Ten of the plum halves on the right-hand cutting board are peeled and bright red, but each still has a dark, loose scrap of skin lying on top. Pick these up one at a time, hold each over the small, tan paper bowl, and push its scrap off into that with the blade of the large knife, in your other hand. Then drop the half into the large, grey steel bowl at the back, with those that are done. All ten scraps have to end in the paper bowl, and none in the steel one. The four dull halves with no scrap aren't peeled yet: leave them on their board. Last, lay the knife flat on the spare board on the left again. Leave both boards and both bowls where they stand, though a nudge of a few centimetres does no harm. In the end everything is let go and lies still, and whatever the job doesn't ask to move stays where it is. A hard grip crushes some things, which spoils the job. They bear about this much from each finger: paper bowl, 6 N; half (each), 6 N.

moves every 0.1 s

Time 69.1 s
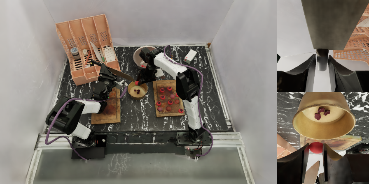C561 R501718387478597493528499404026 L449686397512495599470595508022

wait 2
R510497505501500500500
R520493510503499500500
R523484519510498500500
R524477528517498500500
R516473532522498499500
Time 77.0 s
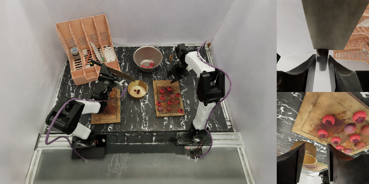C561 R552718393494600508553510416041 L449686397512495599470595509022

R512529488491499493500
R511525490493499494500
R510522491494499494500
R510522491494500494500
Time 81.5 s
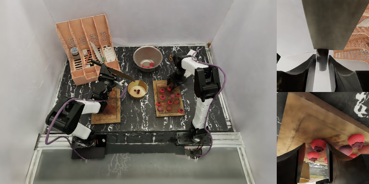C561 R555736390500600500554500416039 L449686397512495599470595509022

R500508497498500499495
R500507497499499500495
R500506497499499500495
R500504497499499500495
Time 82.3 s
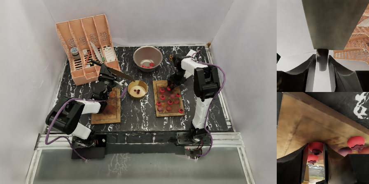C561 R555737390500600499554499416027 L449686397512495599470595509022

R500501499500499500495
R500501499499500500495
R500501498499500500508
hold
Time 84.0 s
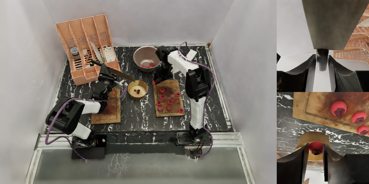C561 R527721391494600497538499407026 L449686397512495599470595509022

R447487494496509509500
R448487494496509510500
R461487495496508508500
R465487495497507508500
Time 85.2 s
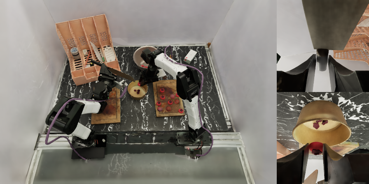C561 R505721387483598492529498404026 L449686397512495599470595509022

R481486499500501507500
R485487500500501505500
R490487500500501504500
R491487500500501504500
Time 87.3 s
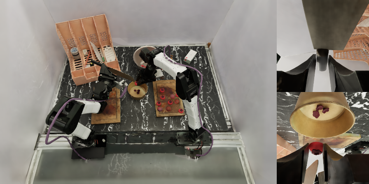C561 R500718386475596489529497404026 L449686397512495599470595508022

R490492492495499507500 L507504499
R490492492496499507500 L507503499
R490492493496499507500 L508503499499502500490
R490492493496499507500 L509503499499503500490
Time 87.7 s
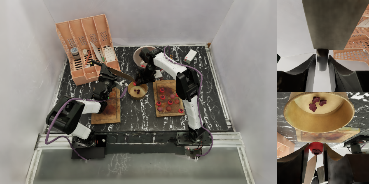C561 R497716384470594485529495405026 L450686397513495599470595509022

R490491493496499508500 L510503498499503501490
R489490492495499508500 L511503498499503501490
R487489491494499509500 L511504498499503501490
R487488491494499510500 L511505498498503501490
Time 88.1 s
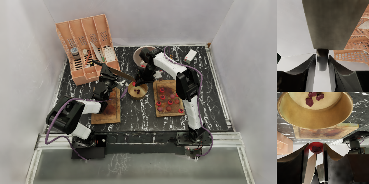C561 R496715382466592482530492405026 L451685396514494599471595510022

R488490493496499509500 L509506499498503501490
R491492496497499507500 L508506499498502502490
R500500503502500500500 L503506500
R507506508506500494500 L500505501498500502490
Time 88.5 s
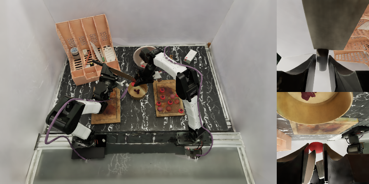C561 R494714381463590479530491405026 L451685396514494599471595510022

R508507509507500493500 L500505501
R511509512508501491500 L499505501
R512509512508501491500 L498505501498499501490
R512508512508501491500 L497505501
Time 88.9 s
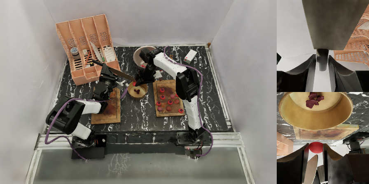C561 R497716383469593484529493405026 L451685396514494599471595510022

R511507511508500492500 L496505501
R511506511507500492500 L495504501
R510506511507500493500 L494503501499498501490
R510505511507500493500 L495503500
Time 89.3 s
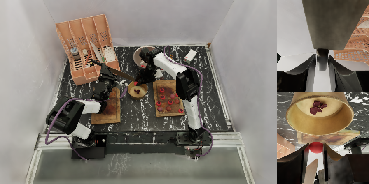C561 R499717385474596488529496404026 L450685397513494599471595510022

R510506509506500493500 L497503500
R507504507505500495500 L497503500
R505503505504500497500 L497503500
R503502504503500498500 L498503500
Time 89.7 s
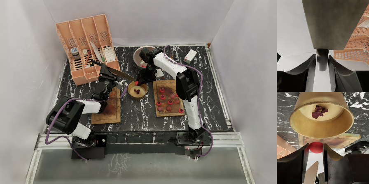C561 R500718386476597490528497404026 L449685397513494599471595510022

R503501504503500498500 L498503499
R502501504503500498500 L499503499
R503501504503500498500 L499503499
R502501504503500498500 L499503499
R502501503 L499503499
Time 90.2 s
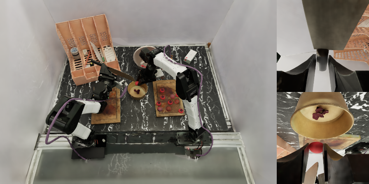C561 R501718386478597491528497404026 L449685397512494599471595509022

R501500503 L499503499
L500503499
L500503499
L500502499
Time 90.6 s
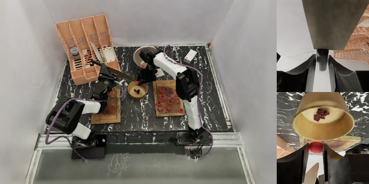C561 R501718387479597492528498404026 L449686397512494599470595509022

L500502499
hold
hold
hold
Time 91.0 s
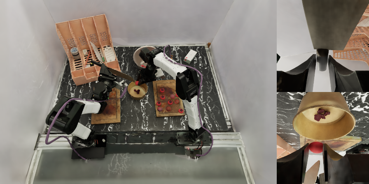C561 R501718387479597492528499404026 L449686397512495599470595508022

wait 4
R510495505502499501500
R520491511504499501500
R524482520511499501500
R525475528518498500500
R519472532523498499500
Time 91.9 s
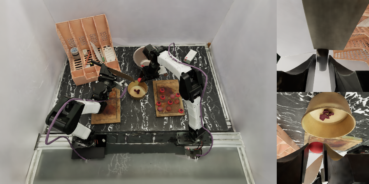C561 R505712391477597502529508405026 L449686397512495599470595509022

R510472533525497499500
R506476535525497498500
R506479538526497498500
R510483544525497498500
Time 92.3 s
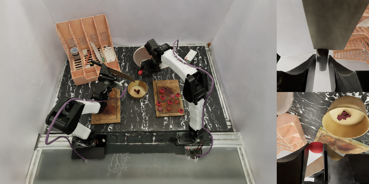C561 R506704399476594523531530410026 L449686397512495599470595509022

R513482549525497498500
R514485546521498498500
R520490549518499498500
R522492551516499498500
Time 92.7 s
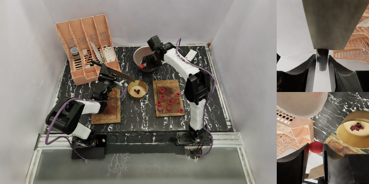C561 R509700409476589538532544416026 L449686397512495599470595509022

R523493553514499499500
R523501556513499499500
R521514556511498498500
R518523551508498498500
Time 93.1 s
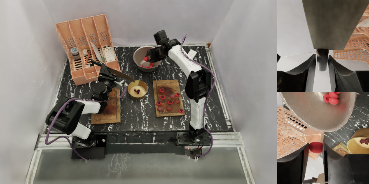C561 R516699422476585547532553421026 L449686397512495599470595509022

R511521539506497498500
R506518532505497499500
R502516527505497500500
R501517526505497501500
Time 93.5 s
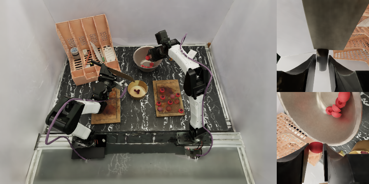C561 R518703428477584549533554423026 L449686397512495599470595509022

R503520525504498501500
R504520524504498501500
R504519521503498500500
R503518519503498500500
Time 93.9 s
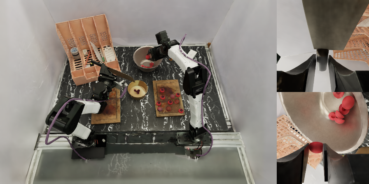C561 R518706432477583551534556424026 L449686397512495599470595509022

R503519517
R503519518
R504517517
R505515514501499500516
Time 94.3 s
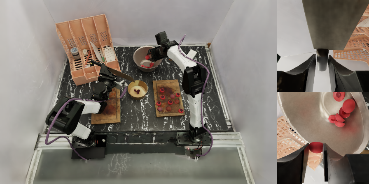C561 R518709434477583551534556424028 L449686397512495599470595509022

R505511512501500500516
R504508512501500500512
R504508511
R503508511
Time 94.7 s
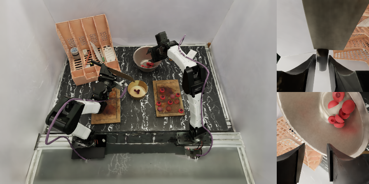C561 R518709434477583551534556424042 L449686397512495599470595509022

R503509511
R503509510
R502506507
R501501504
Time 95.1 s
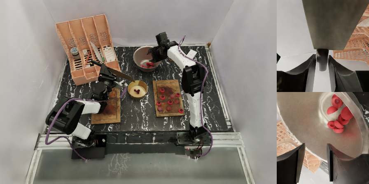C561 R519712436477583551534555424042 L449686397512495599470595509022

R499497502
R499497501
R499498500
hold
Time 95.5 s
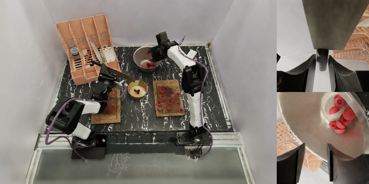C561 R519711437477583551534556425042 L449686397512495599470595509022

hold
R503491491
R506482483498499499500
R512475471495499497500
R517469459493498496500
R520465454492498496500
R523472448490498495500
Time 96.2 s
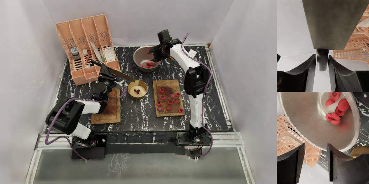C561 R522703430477584549537554424042 L449686397512495599470595509022

R526486444487498493500
R527499440484498492500
R528508439483498491500
R528511439483498492500
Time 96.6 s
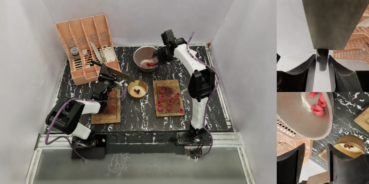C561 R527701417481590540541544420042 L449686397512495599470595509022

R529511440484497492500
R528514442484497492500
R527517443484497491500
R526520444484497491500
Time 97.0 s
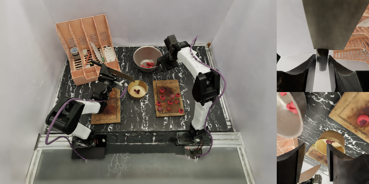C561 R534705404486595528546531417042 L449686397512495599470595509022

R524527447483497491500
R523532450483497490500
R522533455483497490500
R519524464487498492500
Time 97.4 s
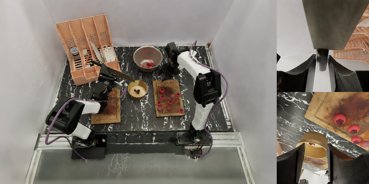C561 R538714394491598515550517415042 L449686397512495599470595509022

R516523473489498492500
R515524478490498492500
R514527480490499492500
R514529480489499491500
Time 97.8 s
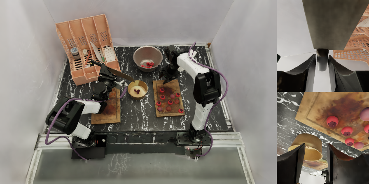C561 R539718391493599510553512416042 L449686397512495599470595509022

R514529481489499491500
R513526483491499492500
R512522483492499493500
R511521484492499493500
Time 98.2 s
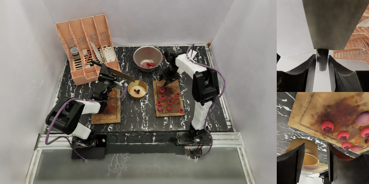C561 R540722390495600506554507416042 L449686397512495599470595509022

R511520485492500493500
R511520485492500493500
R510515484493501494500
R509511484493501495500
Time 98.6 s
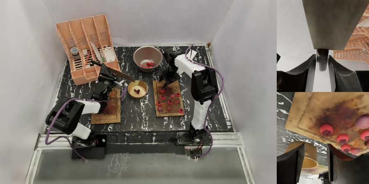C561 R540725390497600504555505416042 L449686397512495599470595509022

R509509484494501495500
R509509484494501495500
R509509484494501495500
R509509484494501495500
R509509484494501495500
R508507486495501495500
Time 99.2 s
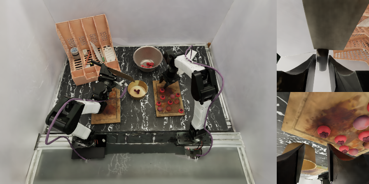C561 R541727388498600502555503416042 L449686397512495599470595509022

R506504490496501496500
R504501492497501497500
R502500495
R501500496
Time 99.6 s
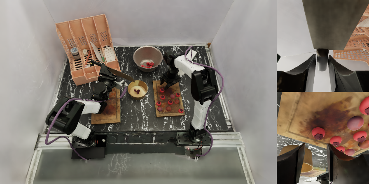C561 R543727386501600500554499416042 L449686397512495599470595509022

hold
hold
hold
hold
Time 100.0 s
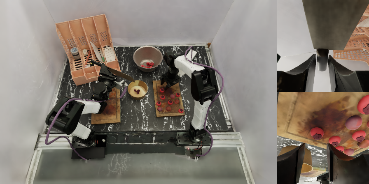C561 R543727386502600499553498416042 L449686397512495599470595509022

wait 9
R497508502501499501500
R495516503502499502500
R496521503
R495523504
R495519506502499502500
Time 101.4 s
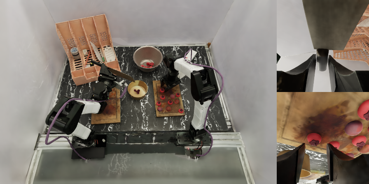C561 R543732385502600499553498415042 L449686397512495599470595509022

R494518507
R495516505
R496515502500500501500
R496512501
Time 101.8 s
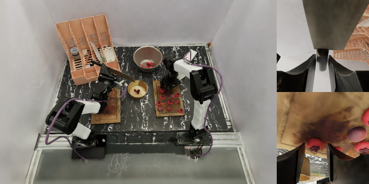C561 R543735385501600499553499415042 L449686397512495599470595509022

R496509503
R496507503500499501495
R496507502500499501495
R496506502499499501495
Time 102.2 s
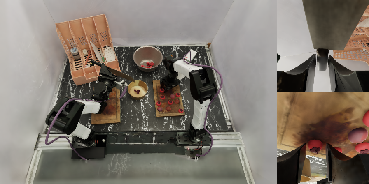C561 R543736385501600499553499415037 L449686397512495599470595509022

R496506502499499501495
R496505501499499501495
R496502502500499501495
R497500502501499501495
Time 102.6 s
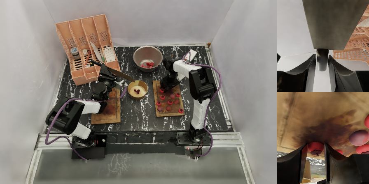C561 R543737385501600499553498415031 L449686397512495599470595509022

R497500502500499501495
R497500501500499501495
R498500500500500500495
R499500500500500500495
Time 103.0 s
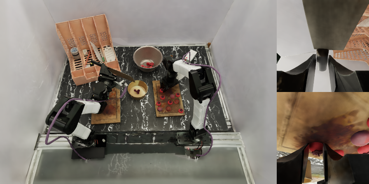C561 R542737386501600499554499416026 L449686397512495599470595509022

R500500500500500500495
R500500500500500500495
hold
R500489500500501500508
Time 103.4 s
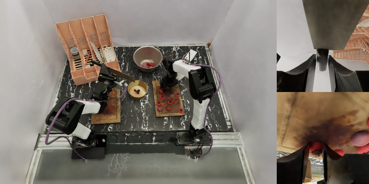C561 R542737386500600499554499416025 L449686397512495599470595509022

R499478500500503500500
R494462501499505501500
R490447502499508501500
R480444502498511503500
